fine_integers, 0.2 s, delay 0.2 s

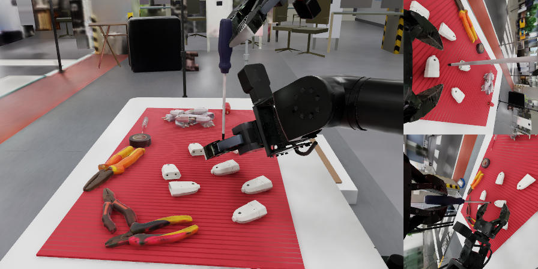R 476 12 300, 60 37 -71, -54 84 0, 26. L 482 6 49, 46 -69 -56, -84 -55 -1, 86. Camera 483 787 395, 6 -93 -36, -100 -6 0
47636,1185,29993,-6647,22821,2673,2566,48217,591,4923,21505,-11709,11487,8604

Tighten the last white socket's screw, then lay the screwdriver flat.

46690,-3010,30180,-10211,21655,4107,0,46409,-4701,5388,23322,-8990,12706,8606
